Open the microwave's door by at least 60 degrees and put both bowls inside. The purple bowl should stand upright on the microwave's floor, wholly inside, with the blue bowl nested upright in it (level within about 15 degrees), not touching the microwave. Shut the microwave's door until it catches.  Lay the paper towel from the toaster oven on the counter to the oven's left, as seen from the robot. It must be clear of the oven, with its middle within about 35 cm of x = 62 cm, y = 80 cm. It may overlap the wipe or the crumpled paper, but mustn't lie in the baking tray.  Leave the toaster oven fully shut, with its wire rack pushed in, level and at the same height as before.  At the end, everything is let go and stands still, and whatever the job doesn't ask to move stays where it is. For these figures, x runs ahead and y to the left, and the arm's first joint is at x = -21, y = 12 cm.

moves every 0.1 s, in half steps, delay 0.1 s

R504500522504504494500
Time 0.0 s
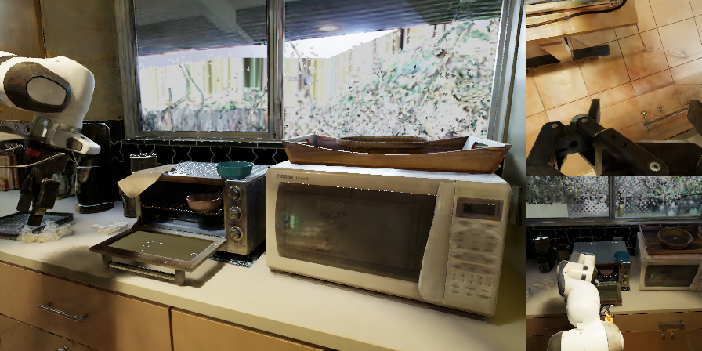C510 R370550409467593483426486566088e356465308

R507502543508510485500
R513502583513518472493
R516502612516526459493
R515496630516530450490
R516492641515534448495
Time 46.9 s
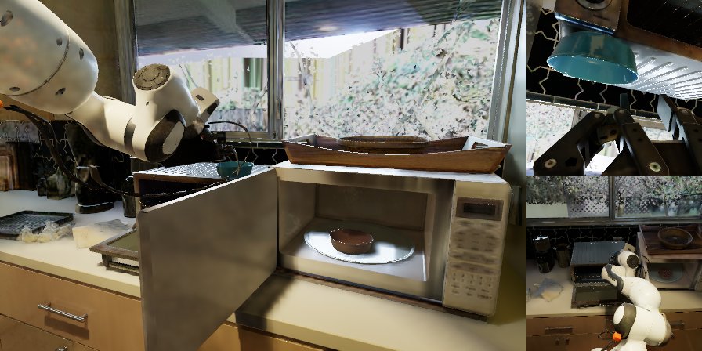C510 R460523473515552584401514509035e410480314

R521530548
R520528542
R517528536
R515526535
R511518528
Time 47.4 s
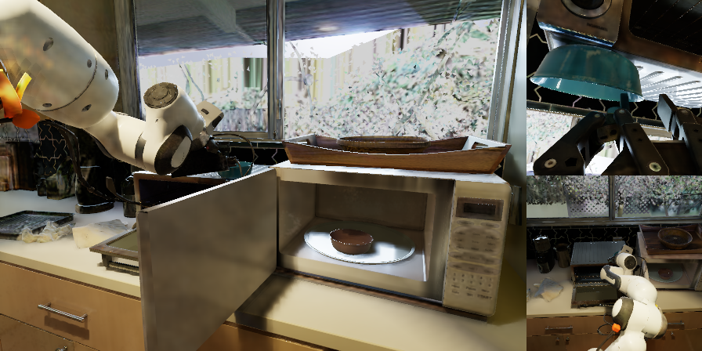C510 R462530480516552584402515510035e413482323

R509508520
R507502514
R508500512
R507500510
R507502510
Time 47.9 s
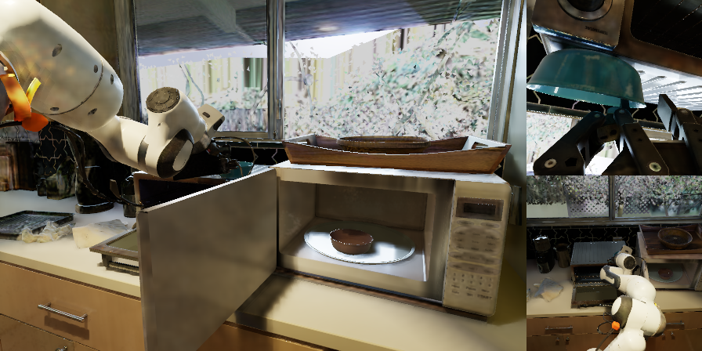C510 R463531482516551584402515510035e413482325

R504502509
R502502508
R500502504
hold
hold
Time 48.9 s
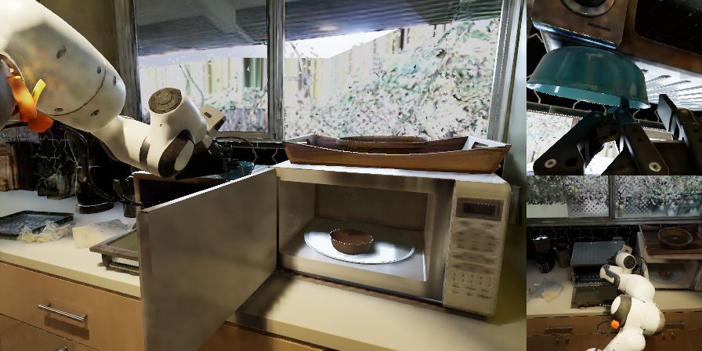C510 R463531483516551584402515510035e413483326

R500500500500500500464
R500502500500500500467
R500502500500500500477
R500500500500500500487
R500500500500500500494
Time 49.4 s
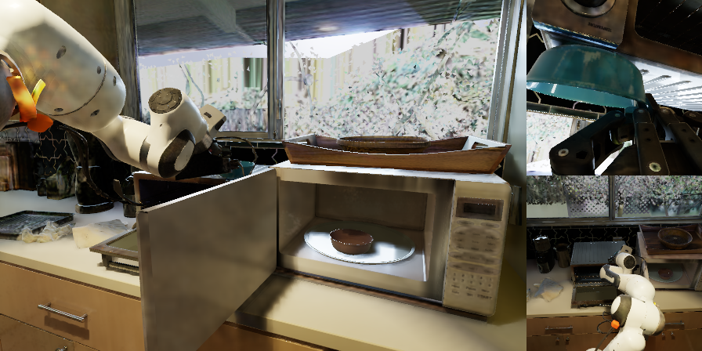C510 R463531483516551584402515510005e413483326

R501476493500498500495
R503452488500496500495
R510420466500492500495
R516398446500488500495
R528390416500482500495
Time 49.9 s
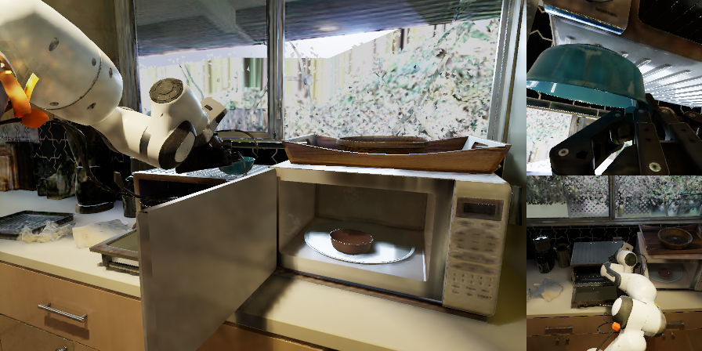C510 R464524480514553584402516507005e413483321

R536390394500476500495
R553402375502478499495
R565412363504480500495
R582434357505486502495
R590452355507492501495
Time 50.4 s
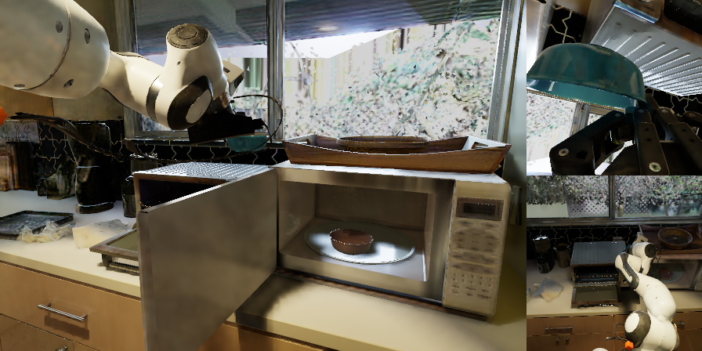C510 R477508457507555583401516497005e416486302

R598474358506498499495
R602492361504500500495
R602518365504502498495
R602538370
R595570379504502498495
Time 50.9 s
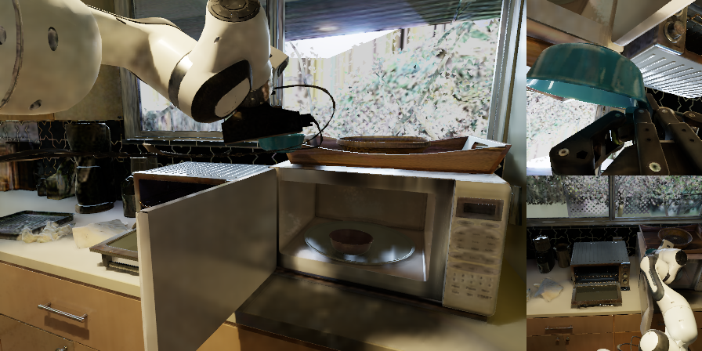C510 R498508430508554584401515499005e419496286

R593596389
R589620413
R585632433
R578626467505498497495
R574612498510498498495
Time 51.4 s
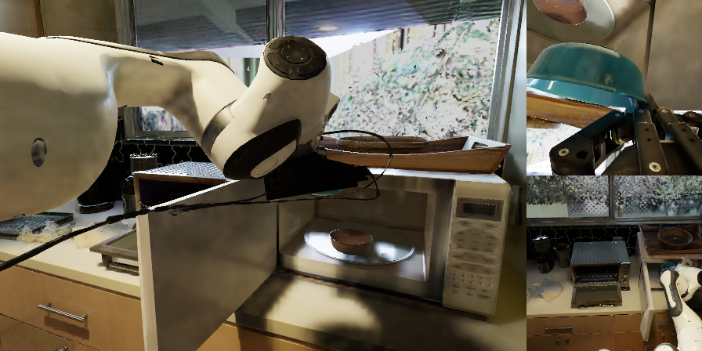C510 R516532411507554584401514500005e424508278

R561582522510498498495
R552556535511500495495
R538522528508502494495
R526500517504504494495
R520486504501504493495
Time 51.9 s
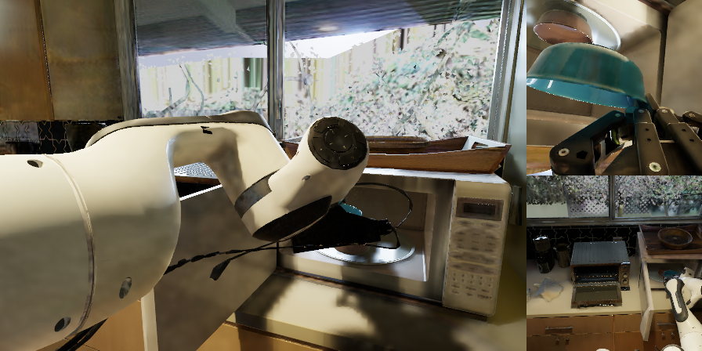C510 R522547415504549587401513498005e430519280

R516484497499504494495
R515484495499504494495
R512486497499504494495
R508486498499504494495
R504490500
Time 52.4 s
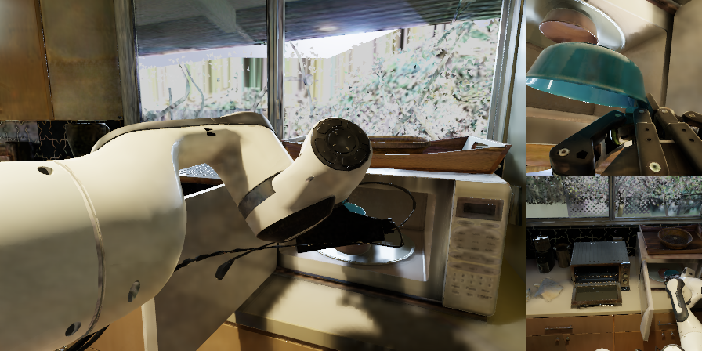C510 R524546415506549587401515498005e431520280

R500494500
hold
hold
hold
R496502500
R497502499
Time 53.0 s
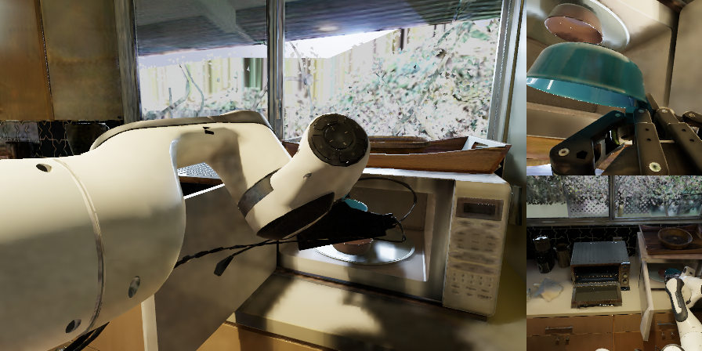C510 R525544415508549587401517499005e431519280

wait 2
R500502496
R500502496
R500502496
R499502498
hold
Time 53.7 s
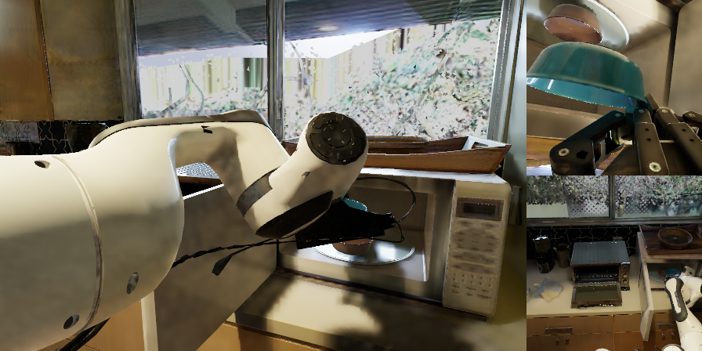C510 R524544415508549587401516500005e431519280

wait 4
R511520519
R521538539
R535560570
R549574598501498497495
R559570614
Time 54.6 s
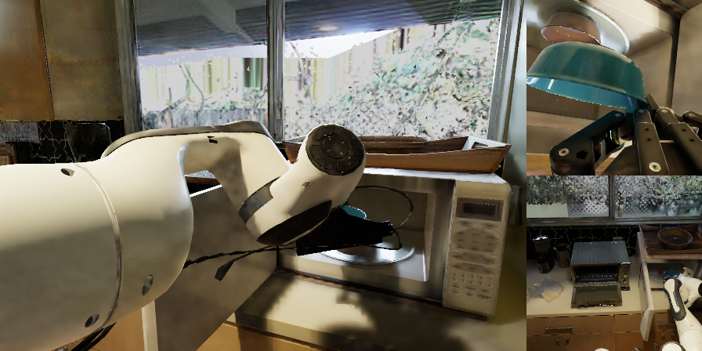C510 R526552420508551586401516500005e434521286

R564564620505496496495
R565552613505496496495
R566542606505496497495
R565534595505496497495
R560528589504496498495
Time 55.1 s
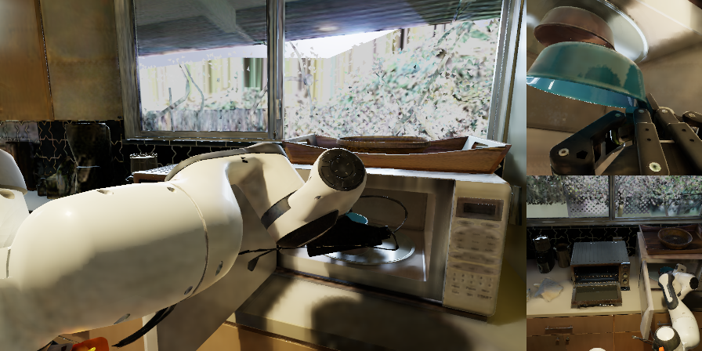C510 R535559440509551586402517500005e441527305

R552534577
R544542570
R534556548
R524568531503494501495
R514572515501494502495
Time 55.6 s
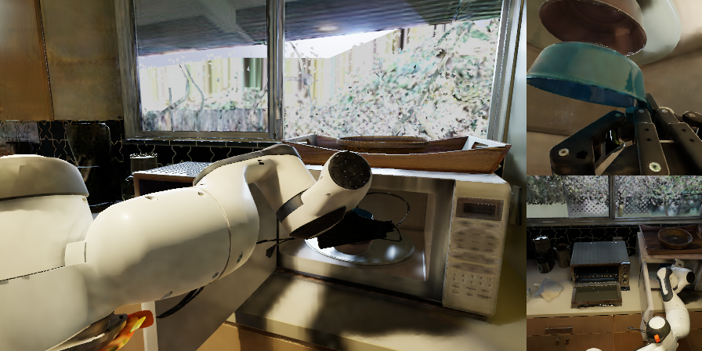C510 R541562451510550586402519501005e443532319

R507572506501494502495
R504566503501494502495
R501560506501494502495
R499548507
R498540510
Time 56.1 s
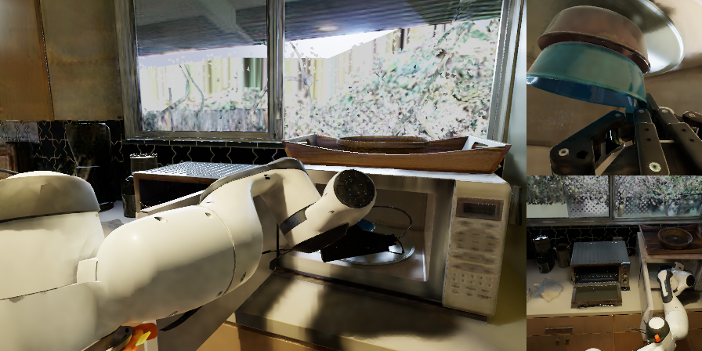C510 R543568451510550586402518501005e444536321

R498534510
R496532511
R496530511
R496530511
R498528510
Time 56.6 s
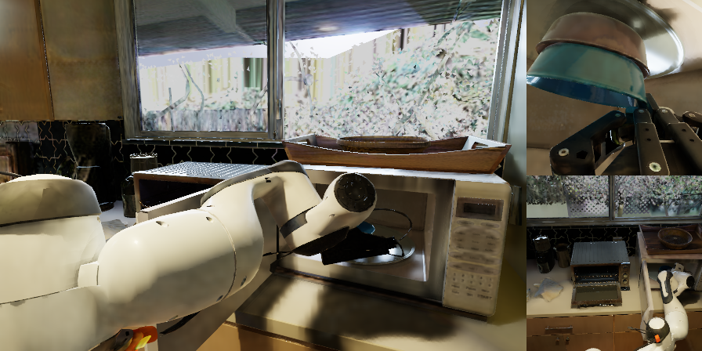C510 R542570451509550586402518500005e444537322

R499520507
R499510503
R500500500
R499494498
R499492498
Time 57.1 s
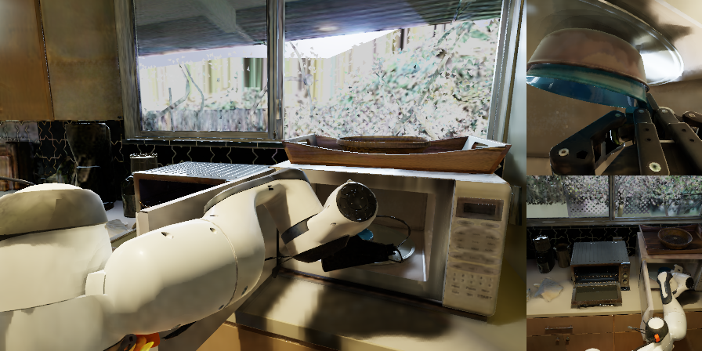C510 R543574452508550586402518499005e444539324

R497494499
R497494499
R497496499
hold
hold
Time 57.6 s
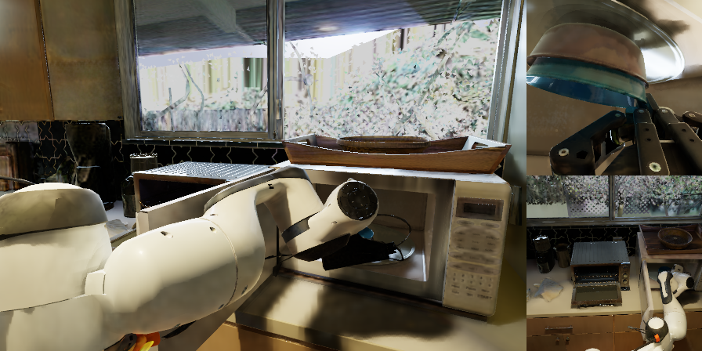C510 R543573452508549587402518499005e444539324

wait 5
R497500499500500500519
R497500499500500500519
R497500499500500500518
R497502499500500500508
hold
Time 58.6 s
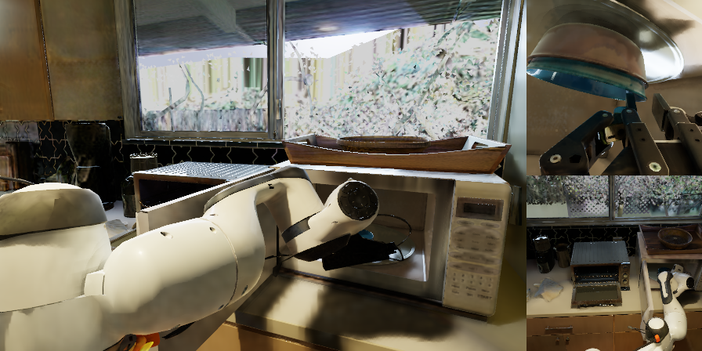C510 R542573452507549587402517498024e444539323

hold
hold
hold
hold
R499476494
R495454485
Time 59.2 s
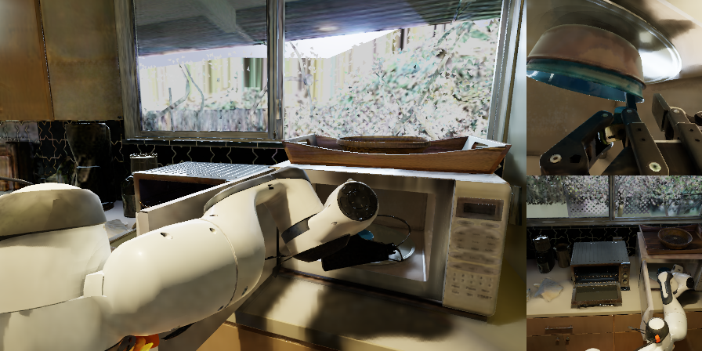C510 R542573452507549587402517498023e444538321

R478442453
R461440423
R438436394493502508500
R420432374487504515500
R404414373478506524492
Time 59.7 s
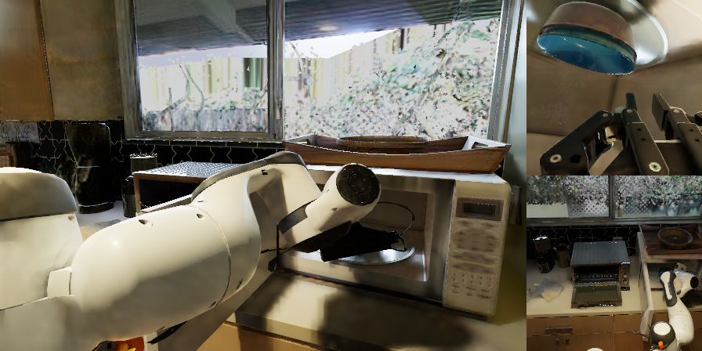C510 R538560439507549587401517498023e441529308

R391402379470506530492
R385388393463510529488
R384378405459514526494
R387372421456520519490
R389368433453524513495
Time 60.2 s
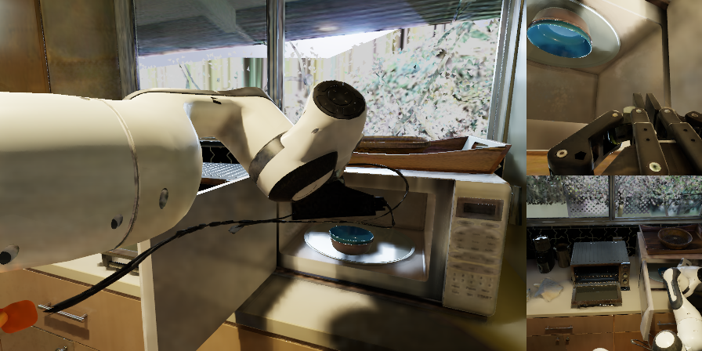C510 R519537420502564577400503501008e428507291

R382374448451532508493
R374382458451536504500
R357412470452542505500
R347440477455546508500
R346478483461548512500
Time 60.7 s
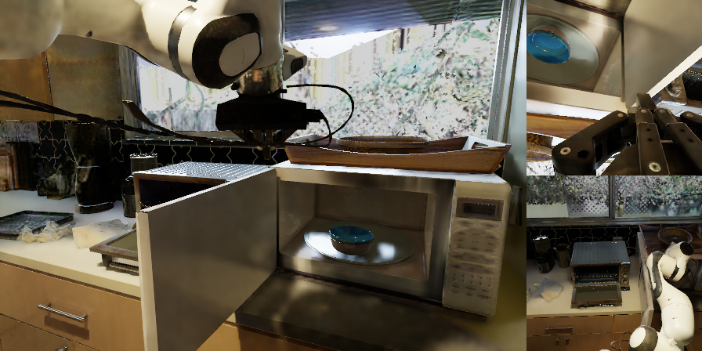C510 R497515414511580559401502516001e408484289

R350500487468548513500
R367528490477542511498
R383542492483536510498
R423560488492526506498
R453570485499516503498
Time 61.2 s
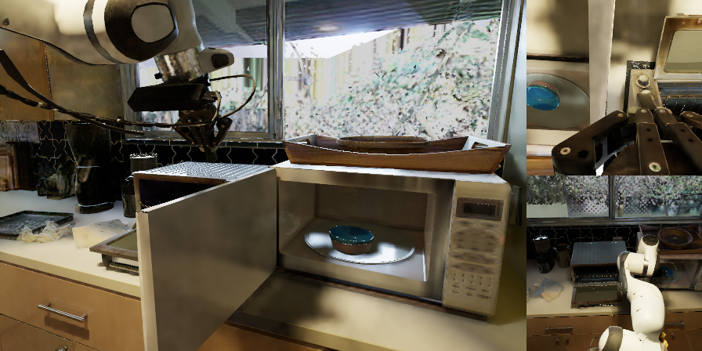C510 R467522413517592535409502541001e387472292

R493558481505508502498
R517542479509504500498
R536510478513502498498
R550488479514500498498
R554472479514498498498
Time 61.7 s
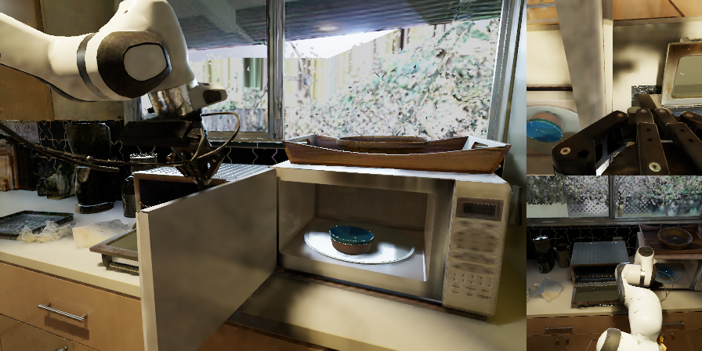C510 R469535407517593531411501546001e386472290

R557466480513496496498e509510482
R559462481515496495498e509510482
R563464479514494493498
R572466475515494495498
R580464473517494494498
